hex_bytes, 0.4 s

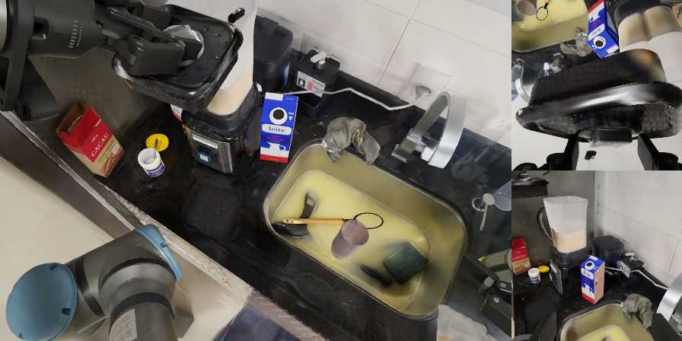R 274 375 100, -45 38 81, 88 0 48, 87. L -92 270 313, 61 62 50, -63 -1 77, 60. Camera 939, 0 89 45, 100 0 0

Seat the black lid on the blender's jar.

800800800800800800000716A6F91186C80D83FC2B
